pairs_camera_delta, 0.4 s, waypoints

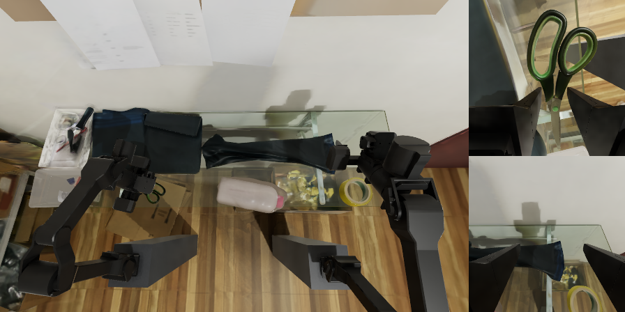R 326 -33 606, 1 -55 84, 100 0 -1, 85. L -337 114 809, 3 33 94, -22 92 -32, 30. Camera 861, -2 -30 -95

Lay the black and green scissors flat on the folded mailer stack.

R: position x=+0 y=+0 z=+0 | L: position x=+70 y=-104 z=+33 rotation rx=-0.2 ry=-4.8 rz=-13.9 grip=-30
